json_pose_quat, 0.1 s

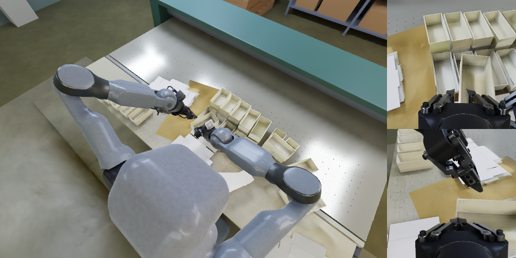R 441 269 153, 17 69 -71, 98 -21 3, 3. L 484 303 210, 55 -16 -82, -20 -98 5, 24. Camera 14 -103 1092, 39 34 -86, 67 -75 0
{"right": {"position": [0.441, 0.269, 0.153], "rotation": [0.230, -0.716, -0.585, -0.305], "gripper": 0.003}, "left": {"position": [0.484, 0.303, 0.210], "rotation": [0.055, 0.950, -0.088, 0.296], "gripper": 0.024}}

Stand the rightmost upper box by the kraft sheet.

{"right": {"gripper": 0.001}, "left": {"position": [0.484, 0.303, 0.209], "rotation": [0.057, 0.950, -0.088, 0.295], "gripper": 0.025}}
